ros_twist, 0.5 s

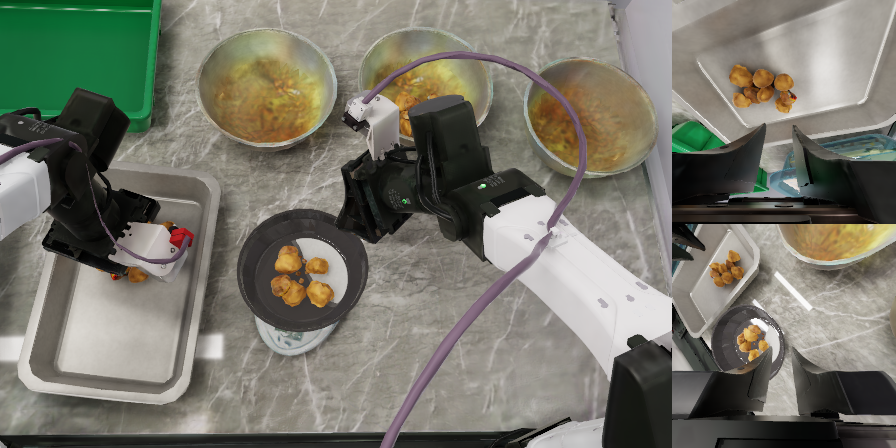R 317 -90 105, 32 67 -67, 70 -65 -30, 29. L 285 219 69, -7 -16 -98, -92 39 0, 40. Camera 3 -10 848, 37 -8 -93, -2 -100 8

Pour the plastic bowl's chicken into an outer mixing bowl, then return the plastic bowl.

right_twist: {linear: {x: -0.012, y: 0.002, z: -0.025}, angular: {x: -0.01, y: 0.04, z: 0.00}}
right_gripper: {position: 0.024}
left_twist: {linear: {x: 0.000, y: 0.000, z: 0.000}, angular: {x: 0.00, y: 0.00, z: 0.00}}
left_gripper: {position: 0.040}
